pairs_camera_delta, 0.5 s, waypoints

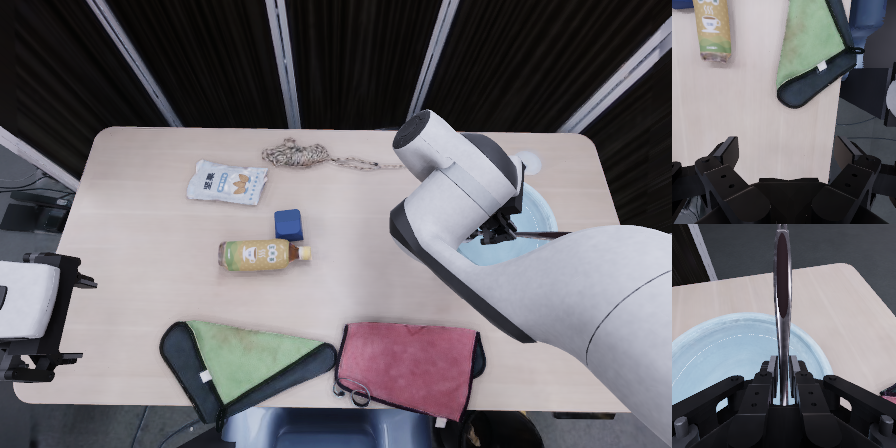R 337 12 661, 70 45 55, -27 88 -38, 11. L -347 130 457, -2 35 94, 4 94 -35, 85. Camera 793, 1 -37 -93

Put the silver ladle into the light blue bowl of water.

R: position x=+39 y=-33 z=+16 rotation rx=-0.1 ry=+4.7 rz=-2.8 grip=-11
